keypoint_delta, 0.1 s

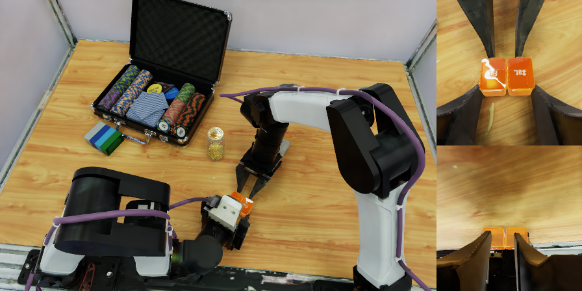R 74 699 327, -19 93 -30, 84 -1 -54, 25. L 44 702 277, 54 18 83, 84 0 -54, 56. Camera 719, 0 84 55, 100 0 0

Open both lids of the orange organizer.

R499482499497493485489493490 L499501500494505504505503497
